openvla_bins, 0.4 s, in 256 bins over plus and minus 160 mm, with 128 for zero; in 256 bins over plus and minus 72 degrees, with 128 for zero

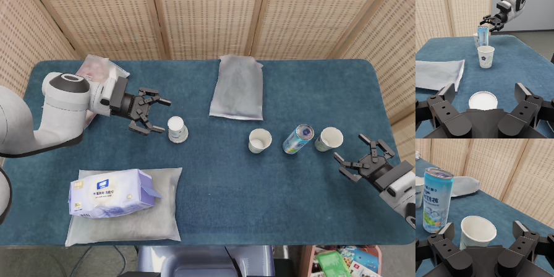R 436 22 780, -47 -69 55, 79 -61 -9, 85. L -130 -68 781, 93 24 27, -14 92 -35, 85. Camera 851, 1 -35 -94

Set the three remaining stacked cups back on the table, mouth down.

128 128 128 128 128 128 254 128 128 128 128 128 128 255
